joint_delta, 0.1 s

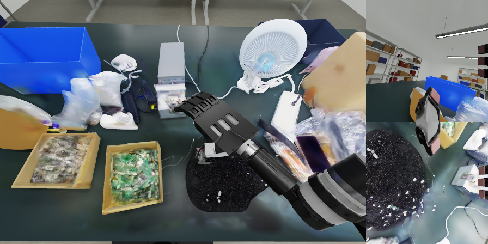R joints 131 -63 -151 -94 -10 22 52, 459 -156 134, -1 86 -50, 92 -19 -34, 117, tips -37 84 168, 69 210 227, 66 238 202, 65 257 170. L joints 81 37 158 106 112 -53 128, 353 487 260, 80 2 -60, -60 2 -80, 122, tips -34 -91 164, 69 -223 214, 66 -250 189, 61 -267 155. Camera 278 -90 586, 49 -2 -87, 0 -100 2

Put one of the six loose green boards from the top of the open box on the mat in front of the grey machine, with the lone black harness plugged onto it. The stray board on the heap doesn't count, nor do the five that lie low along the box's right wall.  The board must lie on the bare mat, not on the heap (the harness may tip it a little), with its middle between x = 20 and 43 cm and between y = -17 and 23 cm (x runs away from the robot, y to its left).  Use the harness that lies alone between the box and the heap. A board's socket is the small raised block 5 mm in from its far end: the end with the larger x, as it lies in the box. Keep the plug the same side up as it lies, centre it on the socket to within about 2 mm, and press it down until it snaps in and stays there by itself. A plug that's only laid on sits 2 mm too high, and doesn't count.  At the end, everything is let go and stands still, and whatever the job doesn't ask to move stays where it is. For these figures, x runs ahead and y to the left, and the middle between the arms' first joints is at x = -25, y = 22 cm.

R477480522516462508504455t507505496i425459467m423457468r430460474 Li499500500r500500500
